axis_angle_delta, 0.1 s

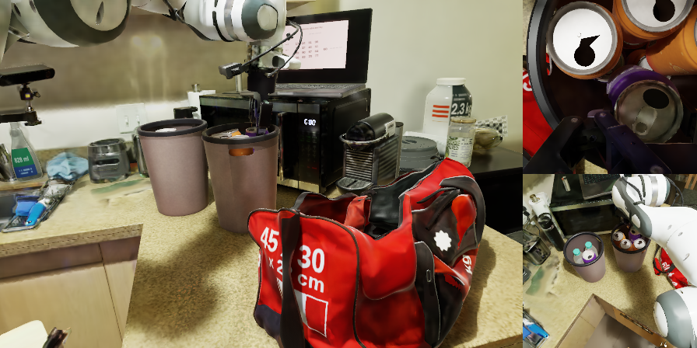R 669 157 232, -13 6 -99, 49 87 -1, 59. Camera 95 -487 438, 63 70 -33, 73 -68 -5

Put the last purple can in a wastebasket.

position: 0.2 0.0 -0.8; rotation: -0.05 0.77 0.63 0.6; gripper: 7.5
